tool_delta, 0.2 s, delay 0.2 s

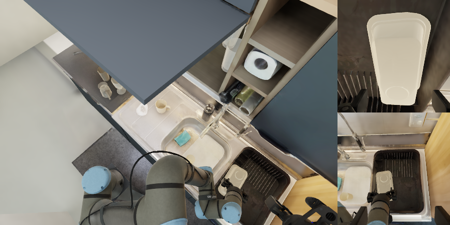R 365 678 -10, 30 89 35, 73 1 -68, 88. L 365 1139 110, 35 83 43, -78 1 62, 85. Camera 1290, 0 90 44, 100 0 0

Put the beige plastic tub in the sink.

L506497516496512500501
